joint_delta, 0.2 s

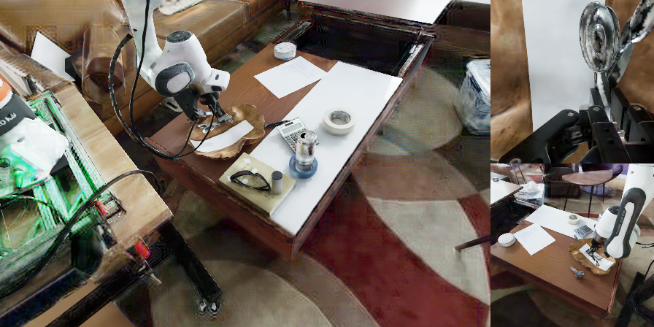R joints 8 66 2 -119 10 197 6, 491 60 79, 17 -1 -98, 15 99 2, 15. Camera 153 -603 725, 33 53 -78, 77 -63 -11

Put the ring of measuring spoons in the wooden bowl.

R524547485533525518524485
